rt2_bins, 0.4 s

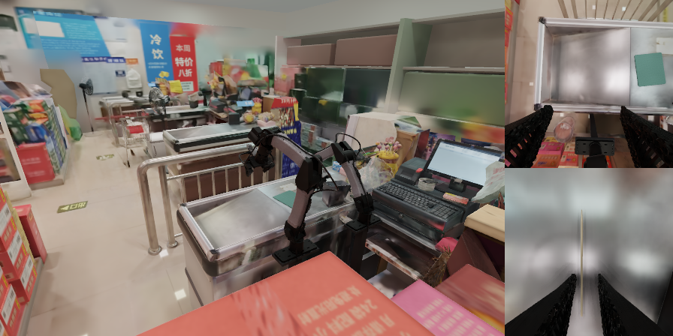R 425 -320 29, 1 -38 -92, -100 -4 1, 33. L 281 277 331, 47 0 -89, 1 -100 0, 94. Camera -743 891 836, 80 -47 -37, -50 -87 0

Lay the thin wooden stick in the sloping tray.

0 128 128 131 128 127 128 255 128 128 128 128 128 128 0
